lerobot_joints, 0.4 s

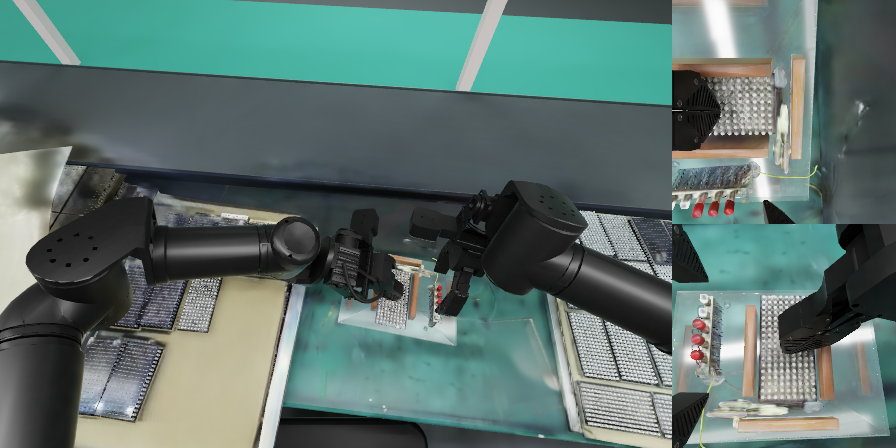R joints -70 -56 76 -117 -12 73 82, 385 -219 64, -24 15 -96, 95 -18 -26, 97. L joints 92 160 72 -94 159 18 44, 396 -129 28, 0 -41 -91, -18 -90 41, 0. Camera 163 -4 740, 50 1 -87, 1 -100 0
{"right_j1.pos": -70.5, "right_j2.pos": -56.4, "right_j3.pos": 76.3, "right_j4.pos": -116.7, "right_j5.pos": -12.3, "right_j6.pos": 72.9, "right_j7.pos": 82.5, "right_grip.pos": 90, "left_j1.pos": 91.9, "left_j2.pos": 159.6, "left_j3.pos": 72.4, "left_j4.pos": -93.8, "left_j5.pos": 159.1, "left_j6.pos": 18.5, "left_j7.pos": 43.5, "left_grip.pos": 0}

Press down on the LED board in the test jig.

{"right_j1.pos": -72.1, "right_j2.pos": -56.7, "right_j3.pos": 77.8, "right_j4.pos": -116.6, "right_j5.pos": -14.7, "right_j6.pos": 72.6, "right_j7.pos": 80.8, "right_grip.pos": 90, "left_j1.pos": 92.4, "left_j2.pos": 159.7, "left_j3.pos": 72.5, "left_j4.pos": -93.3, "left_j5.pos": 158.6, "left_j6.pos": 18.7, "left_j7.pos": 43.2, "left_grip.pos": 0}
